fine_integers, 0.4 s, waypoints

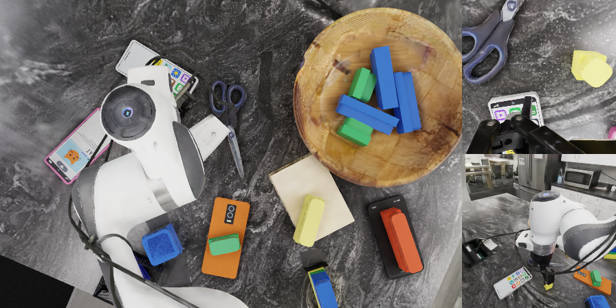R 514 329 75, 1 -2 -100, -88 47 -2, 88. Camera 499 204 972, -1 -1 -100, 25 -97 0
51419,32922,7534,16174,-26852,391,8801

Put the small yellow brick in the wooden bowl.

48746,31870,7575,15588,-27223,-17,8817
